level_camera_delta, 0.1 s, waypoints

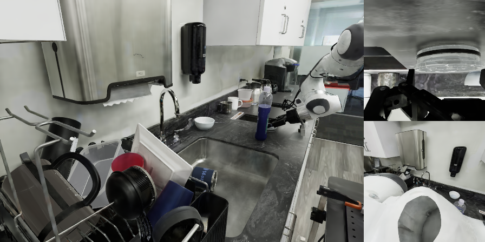R 491 417 1117, -71 50 49, -57 0 -82, 88. Camera 447, 0 33 94, 100 1 0

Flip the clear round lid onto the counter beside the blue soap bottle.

R529487480500500500500
